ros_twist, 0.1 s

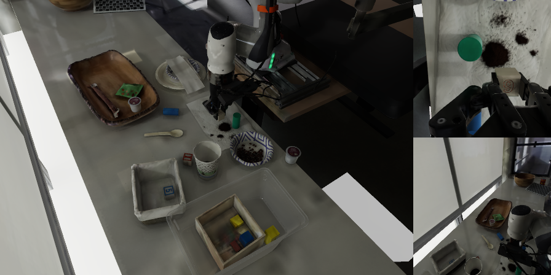R 347 200 59, 0 0 -100, 100 8 0, 30. Camera 805 874 871, -33 -56 -76, -86 51 0

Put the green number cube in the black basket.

twist: {linear: {x: 0.214, y: 0.113, z: 0.103}, angular: {x: -0.12, y: -0.03, z: 0.62}}
gripper: {position: 0.000}
